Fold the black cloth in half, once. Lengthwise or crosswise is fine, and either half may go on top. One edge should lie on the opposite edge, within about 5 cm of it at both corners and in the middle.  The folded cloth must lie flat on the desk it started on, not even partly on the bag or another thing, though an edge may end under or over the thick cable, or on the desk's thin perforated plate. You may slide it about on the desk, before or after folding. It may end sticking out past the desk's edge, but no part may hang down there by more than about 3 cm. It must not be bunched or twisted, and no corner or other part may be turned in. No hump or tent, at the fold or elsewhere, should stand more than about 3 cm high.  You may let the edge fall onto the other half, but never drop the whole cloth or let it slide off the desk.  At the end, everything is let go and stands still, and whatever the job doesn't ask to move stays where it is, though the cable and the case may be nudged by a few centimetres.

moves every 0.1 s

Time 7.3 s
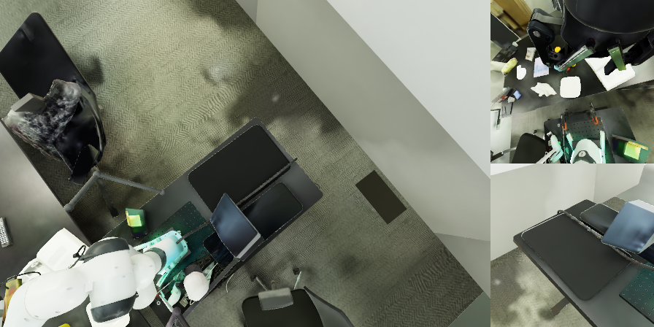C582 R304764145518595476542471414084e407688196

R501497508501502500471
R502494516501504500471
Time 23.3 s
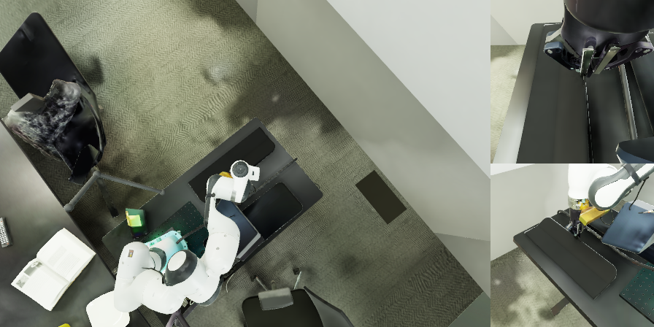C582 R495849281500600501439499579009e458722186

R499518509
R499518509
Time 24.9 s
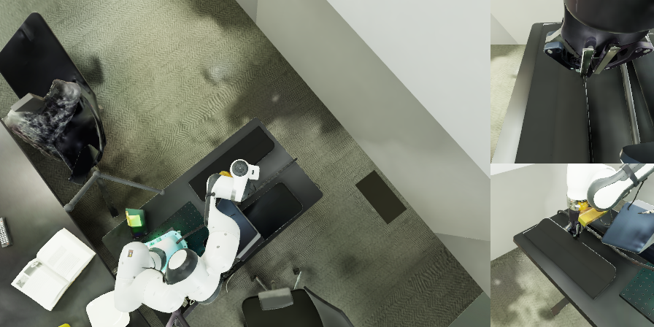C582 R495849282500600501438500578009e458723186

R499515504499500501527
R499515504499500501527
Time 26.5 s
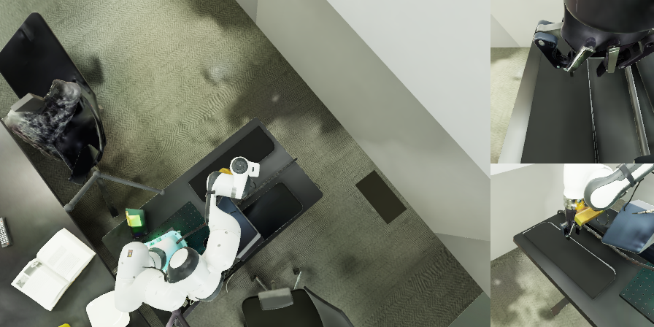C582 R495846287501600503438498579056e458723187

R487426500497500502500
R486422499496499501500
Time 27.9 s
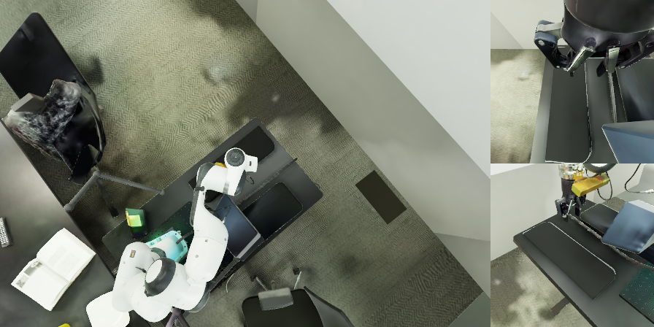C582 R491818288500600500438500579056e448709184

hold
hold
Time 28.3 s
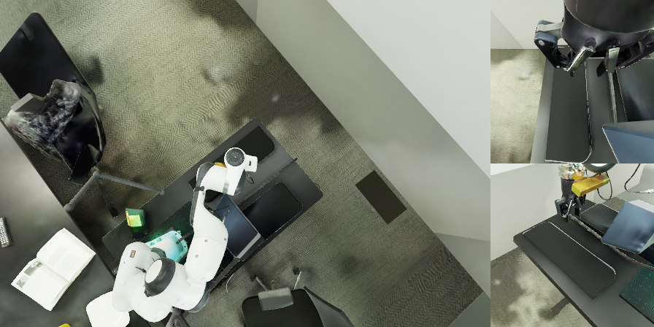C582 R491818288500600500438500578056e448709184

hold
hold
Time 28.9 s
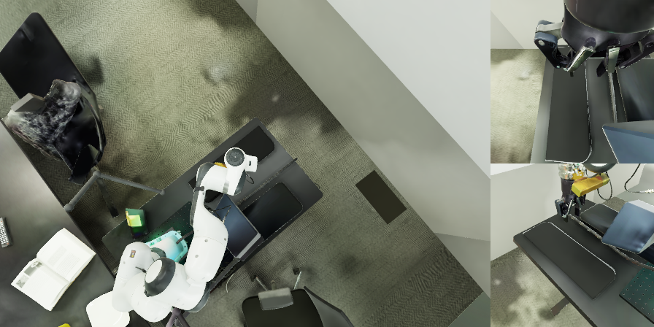C582 R491818288500600500438500578056e448709184

hold
hold
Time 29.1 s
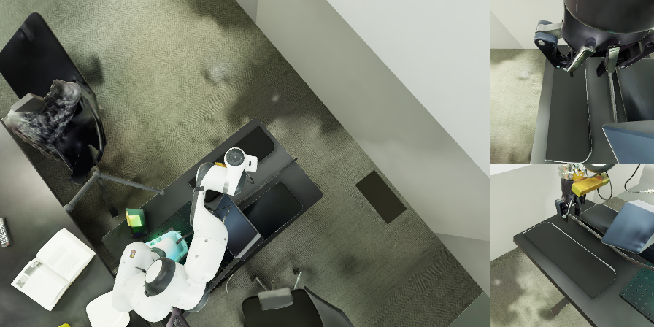C582 R491818288500600500438500578056e448709184

done
